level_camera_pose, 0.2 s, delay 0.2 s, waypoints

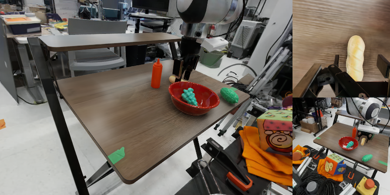R 180 265 586, 2 100 -2, -67 0 -74, 66. Camera 291, 7 53 85, 99 -13 0
R545566397502600498433500426066

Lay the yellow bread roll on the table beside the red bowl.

R544569399500600500432500427066
